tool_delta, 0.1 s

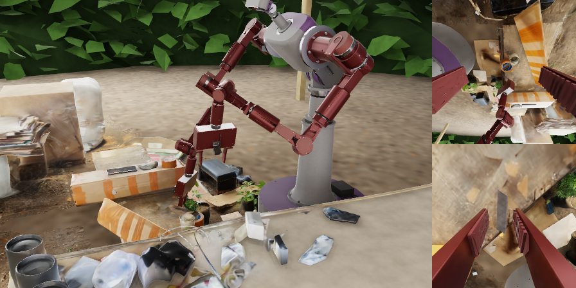R -172 1014 1913, -22 97 8, 35 0 94, 30. L -16 645 1572, -9 97 23, -94 -1 -35, 91. Camera 1058, 0 34 94, 100 0 0

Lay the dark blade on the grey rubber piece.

R492500515500500500498 L500500500500500500501
